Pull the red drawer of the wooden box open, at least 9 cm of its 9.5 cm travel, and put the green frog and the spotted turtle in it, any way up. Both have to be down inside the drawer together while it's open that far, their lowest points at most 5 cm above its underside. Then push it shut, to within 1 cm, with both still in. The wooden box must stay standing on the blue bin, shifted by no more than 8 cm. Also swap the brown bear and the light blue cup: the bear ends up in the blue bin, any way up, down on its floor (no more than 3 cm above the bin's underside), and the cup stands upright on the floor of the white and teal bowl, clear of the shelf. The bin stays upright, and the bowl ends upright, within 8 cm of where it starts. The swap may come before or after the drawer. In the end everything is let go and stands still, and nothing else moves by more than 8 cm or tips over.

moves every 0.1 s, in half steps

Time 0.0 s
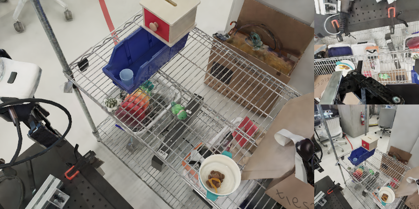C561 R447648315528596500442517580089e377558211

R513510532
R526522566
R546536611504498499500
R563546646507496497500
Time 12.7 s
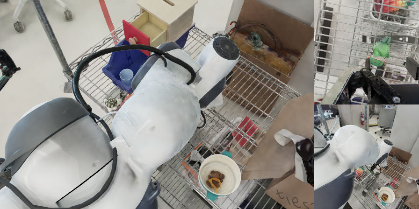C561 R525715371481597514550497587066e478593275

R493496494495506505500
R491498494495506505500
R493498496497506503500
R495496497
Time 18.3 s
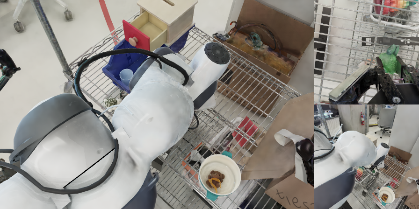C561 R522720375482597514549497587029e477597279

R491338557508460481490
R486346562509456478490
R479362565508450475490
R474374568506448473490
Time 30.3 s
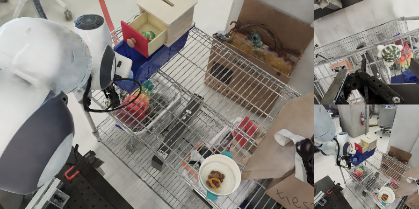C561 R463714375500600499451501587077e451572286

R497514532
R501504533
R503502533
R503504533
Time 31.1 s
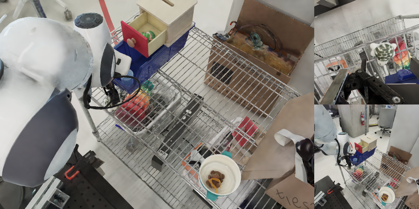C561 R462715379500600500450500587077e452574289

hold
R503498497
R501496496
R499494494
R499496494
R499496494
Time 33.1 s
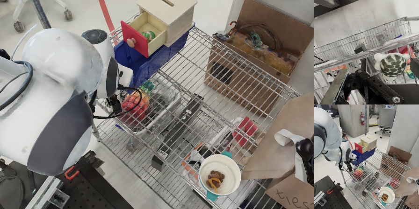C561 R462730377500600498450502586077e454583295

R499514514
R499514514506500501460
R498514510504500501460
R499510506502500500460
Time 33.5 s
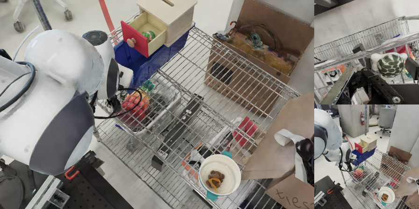C561 R462731379500600499450500587059e454584295

R501506504502500500460
R501502502500500498460
R501498502500500498460
R500498500500500500460
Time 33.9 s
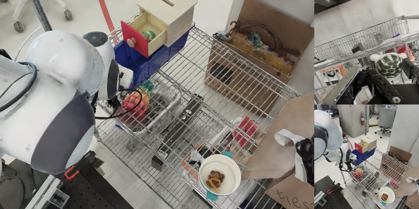C561 R462732379500600500450500586051e454585296

R498496500500502500460
hold
hold
hold
hold
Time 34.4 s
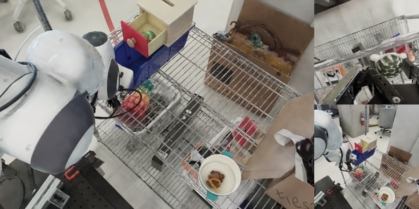C561 R462732379500600500450500587051e454585296

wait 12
R499500496
R497462495
R497424495
R489374487503496497490
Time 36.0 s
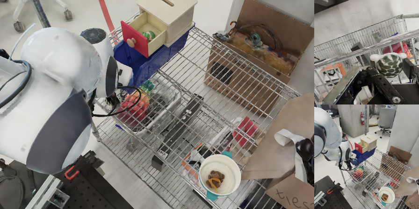C561 R462729380500600501450499587051e454583295

R483338476506492493490
R490322479509484488490
R498318483512478482490
R519330504513476478490
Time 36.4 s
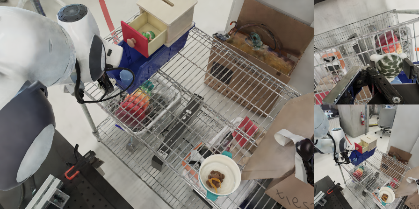C561 R460702383507599509445496584051e446567285

R537342525513476478490
R556362550511476478490
R568376569511476480490
R582390591510478482490
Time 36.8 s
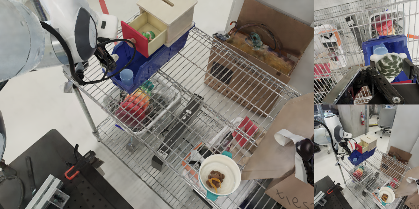C561 R466680390517597519437496578051e439559278

R590400607510478482490
R600412619508480483490
R608424630506480483490
R608446630504482484490
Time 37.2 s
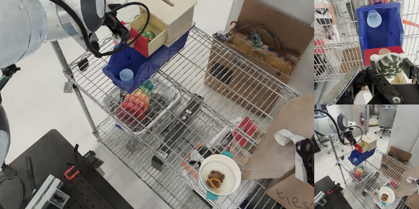C561 R477664404524593527431497572051e440560279

R604464629503484486490
R592490616503486488490
R583504603500488490490
R566530579498490491490
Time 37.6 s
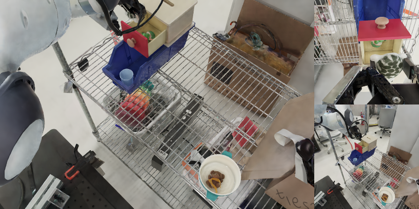C561 R488659418527591531427498569051e444567286

R550546559497492493490
R535568537497494495490
R526584522497496497490
R522588519
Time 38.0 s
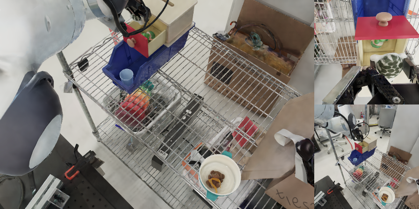C561 R490667421527592530426499568051e447573291

R522588519
R522586519499498498490
R522586519498500500490
R523566524490500508490
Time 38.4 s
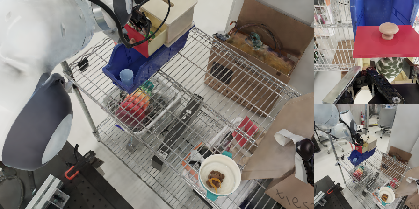C561 R490677421526592529426500567051e449577294

R527548527484502515490
R525528524485502513490
R519514525489500512490
R515512522494498507490
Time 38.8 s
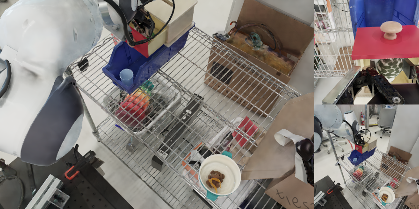C561 R492681422522595523428500569051e450583297

R510514517495496505490
R509516512497496503490
R508518510497496503490
R510516509497496503514
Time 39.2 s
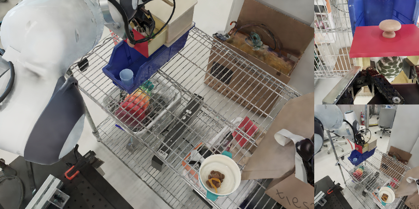C561 R492682423521595522427500569051e451584298

R510514509497496503514
R508506510500498502514
R506500508500498502508
R503496505
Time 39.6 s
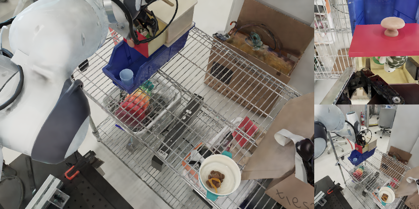C561 R493683424520596522426500568065e452587299

R500496500
hold
hold
R499500496
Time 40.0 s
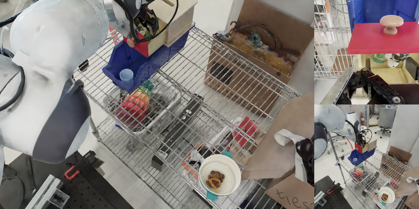C561 R493683425519596522426500567065e452587299

R499500496
R499500496
R499500496
R499500496
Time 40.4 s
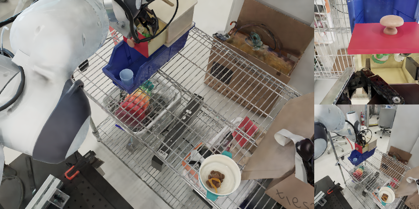C561 R493683425519596522426500567065e452587299

R499500496
R499500496
R499500496
R499500496
R499500496
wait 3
R502496499
R502496499
R500496498
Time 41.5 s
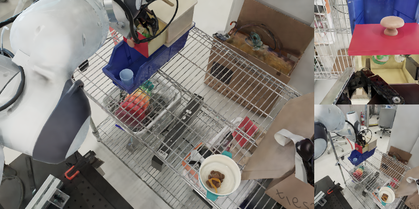C561 R493683424519596521426500567065e452587299

hold
hold
hold
hold
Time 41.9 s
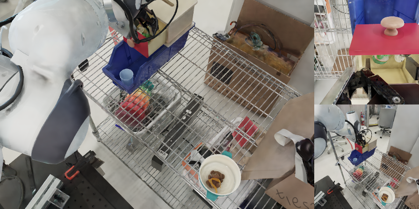C561 R493683424519596521426500567065e452586299

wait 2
R499468498
R495434495
R494422492
R492424490
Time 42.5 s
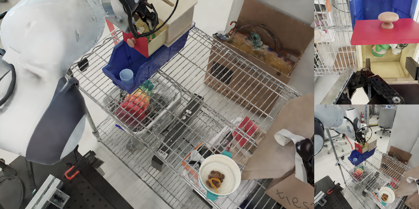C561 R493675424520595522427499568065e451583297

R474442469501500496500
R456460449506498491500
R435492425513500487500
R423514408519502480500
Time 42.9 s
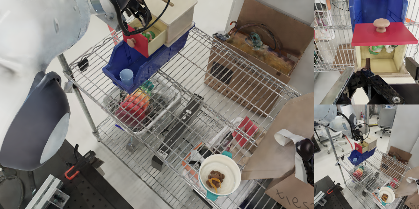C561 R487669420523594527426498568065e447575292

R434540411520502476500
R449554420519502478500
R472554452516502483500
R490548481513500487500
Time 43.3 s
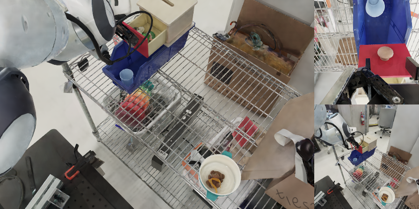C561 R480677410531589533427500568065e442566287

R512524517510500492500
R527504541505500495500
R544494568505498495500
R556496587505498497500
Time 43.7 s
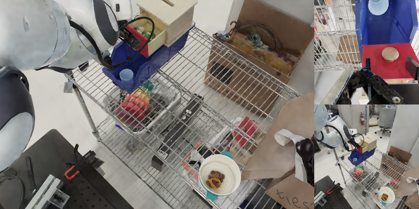C561 R483678411534587536428499569065e442568288

R566504597
R573512603
R572514605
R572514605
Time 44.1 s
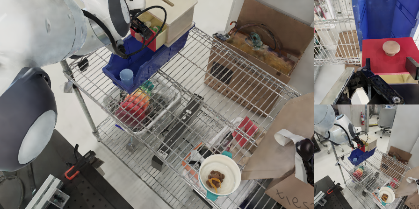C561 R492678420534587536428500570065e445574293

R560514594
R552514586
R536514568
R523512552
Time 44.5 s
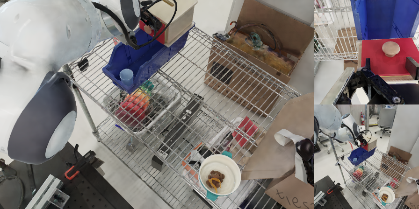C561 R499678427534587536428500570065e449582297

R513512540
R507510532
R504508528
R504504526
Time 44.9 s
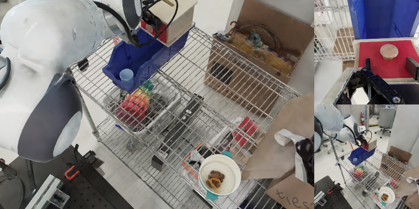C561 R499680429534587536428500569065e449584299

R489488502
R473472475
R465466447
R463464420498500500500
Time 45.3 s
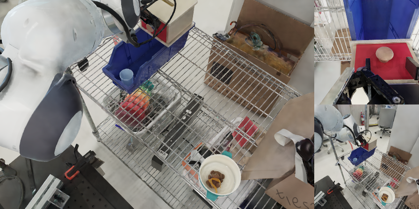C561 R497680430533587536426500568065e449584299

R476470408
R490476403498502501500
R494482419500502502483
R494486437501502502483
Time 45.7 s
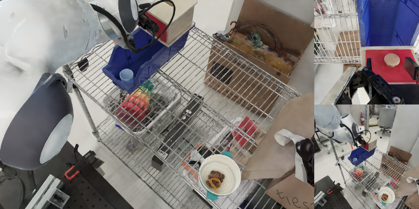C561 R496678421532588534426501567056e449578294

R490486457502502500486
R487486468
R487486475
R489484477
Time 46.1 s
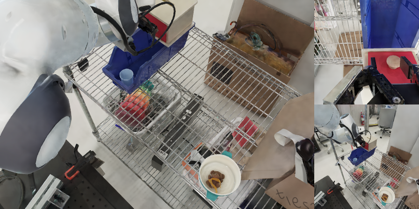C561 R496678419532588534426501567048e448576293

R491488475
R493496476
R495506478
R497512487
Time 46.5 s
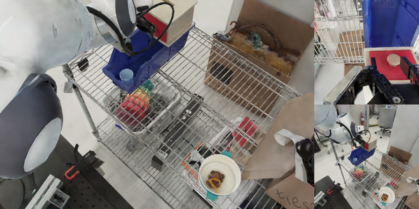C561 R495676417532588535427500568048e447573290

R499512496
R501508502
R503502507
R502500509
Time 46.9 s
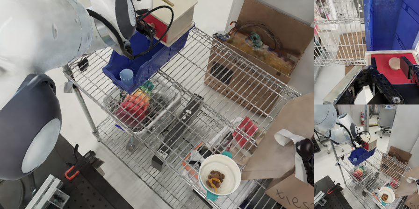C561 R495677415532588534427500568048e447572290

R502500509
R502500509
R502500509
R502500509
R502500509
R503500507
R503502505
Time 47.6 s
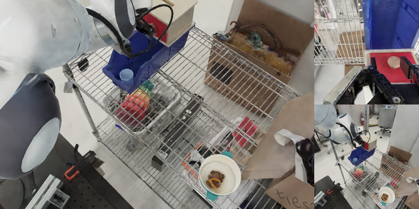C561 R495676416533588535427500568048e447572290

R503504503
R503504503
R502504500
hold
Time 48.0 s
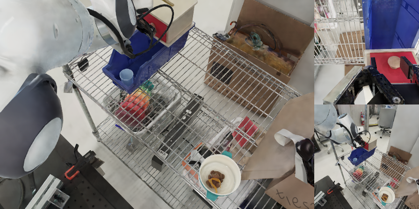C561 R495677416533588535427500568048e447573291

hold
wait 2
R506502493e500500498
R526512477494500501500e505500497
R552526451488500499500e512502493
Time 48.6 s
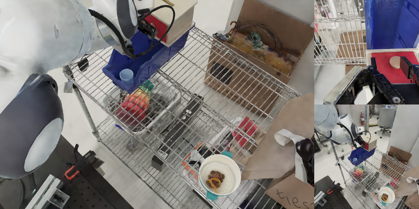C561 R497677415533588534427501569048e448573291

R584542419479500501500e521502488
R608558387472498504500e529504482
R625570357467496509500e536504476
R632578327464496514500e542504471
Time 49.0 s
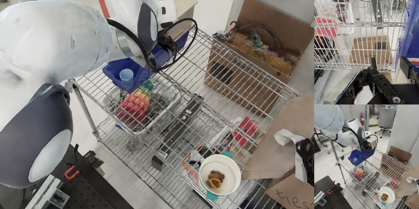C561 R515685400534591521428511569048e452574289

R629582304463494518500e543502465
R621584286462494522500e543500463
R607580274465492527500e542500458
R590576270468492532500e540498458
